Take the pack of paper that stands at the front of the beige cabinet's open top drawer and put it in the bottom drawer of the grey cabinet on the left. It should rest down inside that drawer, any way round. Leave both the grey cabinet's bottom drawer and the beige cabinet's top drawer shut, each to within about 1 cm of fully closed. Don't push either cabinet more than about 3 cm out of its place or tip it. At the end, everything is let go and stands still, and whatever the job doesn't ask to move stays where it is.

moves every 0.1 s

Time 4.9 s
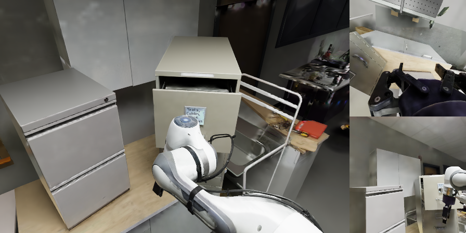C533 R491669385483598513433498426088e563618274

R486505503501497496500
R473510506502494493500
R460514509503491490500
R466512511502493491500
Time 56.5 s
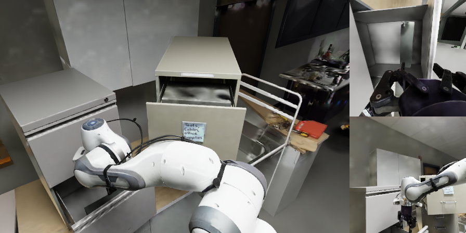C533 R427682396491599511564514424079e529600318

R523506457505501506500
R523507452506501507500
R520505460505501506500
R521511459506501507500
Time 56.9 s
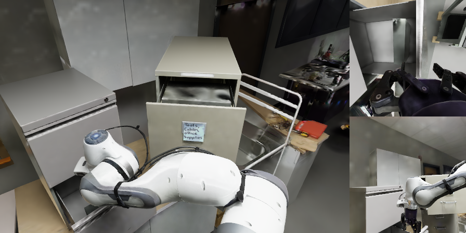C533 R431683385489598515562519424079e539600311

R522516460507501507500
R521520462507501507500
R519530466507500508500
R517538473508500509500
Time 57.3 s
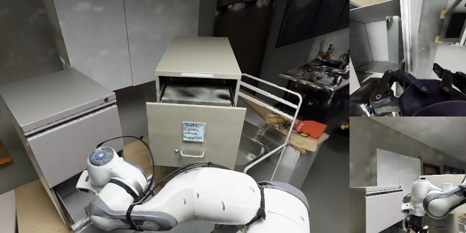C533 R435687377486597521561525425079e547602305

R516544478508500509500
R513549483508501509500
R511551487508501509500
R509544491507501508500
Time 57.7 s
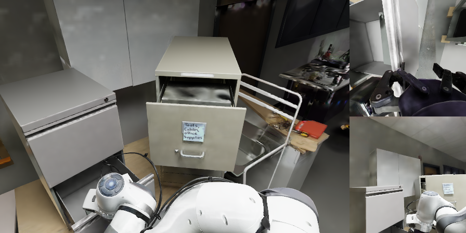C533 R437702372479593529558536427079e550603302

R505537498505500506500
R500532504505500506500
R495523507503500505500
R494517508502500504500
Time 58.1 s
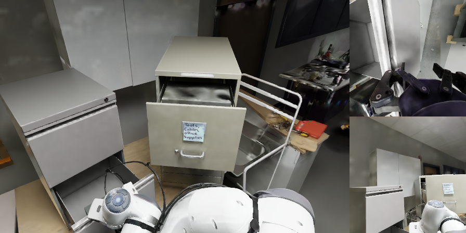C533 R437709373476591534556541428079e547603301

R493512507501500503500
R492508507
R491506507
R490505508
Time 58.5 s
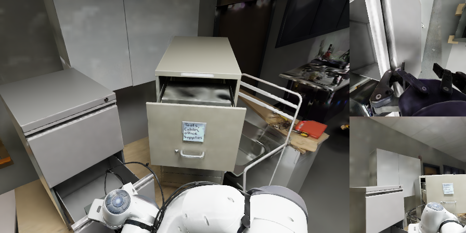C533 R436711374475591534556542429079e544602302

R487505510
R485506513501499503500
R480506518501499503500
R476507522
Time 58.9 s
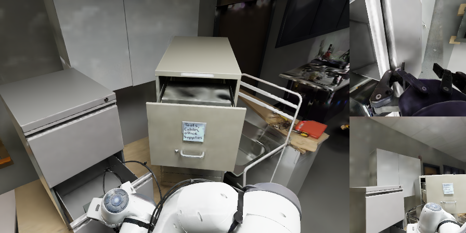C533 R434711377475590535556543429079e540601304

R471506527
R466506532
R463506535500500503500
R462506537500500503500
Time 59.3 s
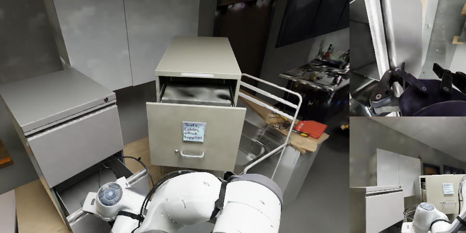C533 R428712383475590536556544430079e534600309

R461507537501500504500
R461507537501500504500
R461507537501500504500
R461506536500500503500
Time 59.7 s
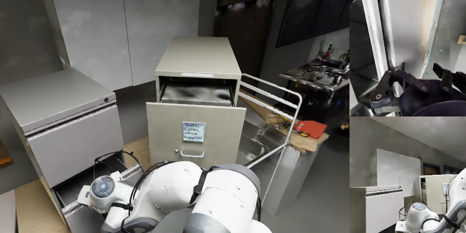C533 R420713392474589537555545430079e524600317

R461505536500499503500
R461504537501499504500
R461504537501499503500
R461504537501499503500
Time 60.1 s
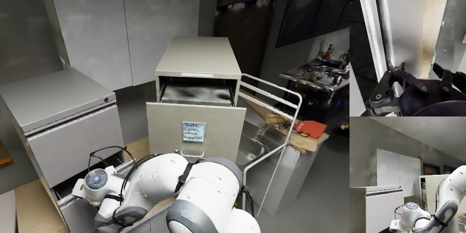C533 R411714402473589537554546430079e515602326

R461505537501499503500
R461505537502499503500
R464504535502499503500
R467504533
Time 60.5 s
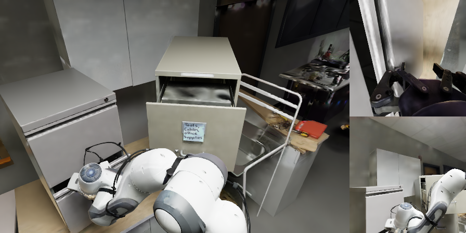C533 R402714410472588538554547430079e508605333

R470503530
R474502527
R480501521
R484501518
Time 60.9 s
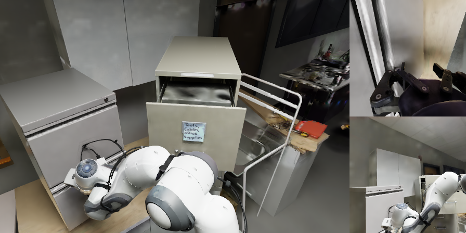C533 R396715416471588538552548430079e504608338

R486501515
R489501512
R491501511
R492501510
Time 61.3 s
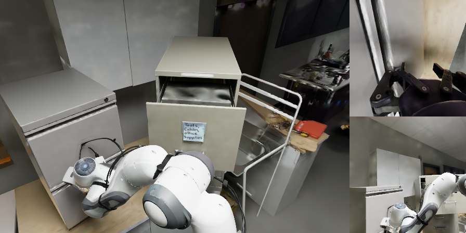C533 R394715418471588538552548429079e502609340

R492500510
R492500510
R492500510
R491500511
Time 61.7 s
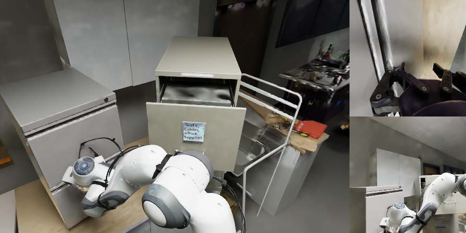C533 R394715419472588538552548430079e502609340

R489500512
R488500513
R488500513
R488500513501497501500
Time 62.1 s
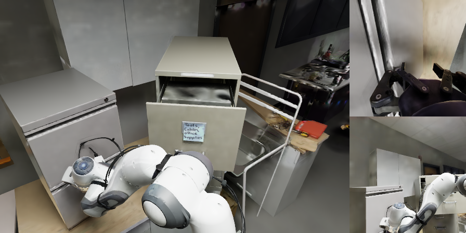C533 R394715419472588538553547429079e502609340

R488500513501497502500
R488500513501497502500
R488500513501498502500
R488499513501498502500
R488499513501498502500
R488499513501498502500
R501485499501498502500
R514471486501498502500
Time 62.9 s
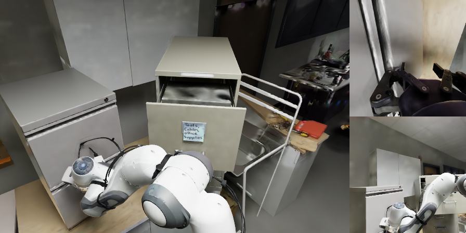C533 R394715419473588538553547430079e502609339

R528454479500500502500
R541440472500502501500
R553433470500504500500
R546450473
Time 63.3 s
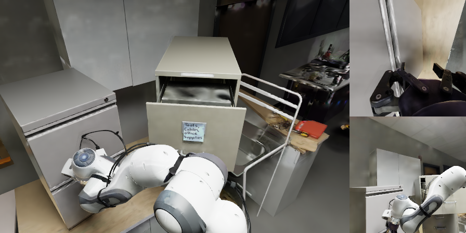C533 R400699415472587540550549428079e511604331

R548452474499504499500
R549453476498505499500
R552447477498506499500
R553440477498506499500
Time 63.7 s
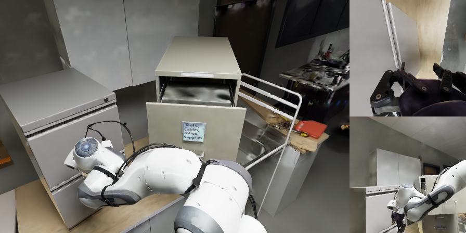C533 R411683411477588541545548425079e522601319

R555436477499507500500
R555436477498507500500
R554437477498507501500
R551438477498506501500
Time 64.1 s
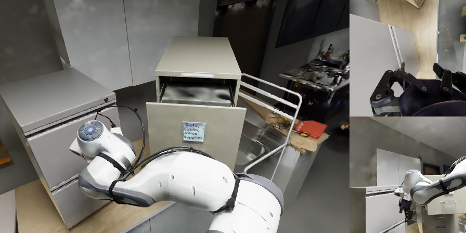C533 R425662407482588544538547421079e533600307

R548438478497506501500
R546438479497506501500
R545439481497506501500
R546441483496507502500
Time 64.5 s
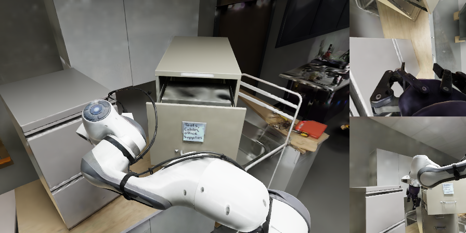C533 R440642402487588545531547417079e542602299

R546443485496508502500
R549445488496510503500
R550446490496512504500
R552449493495514505500
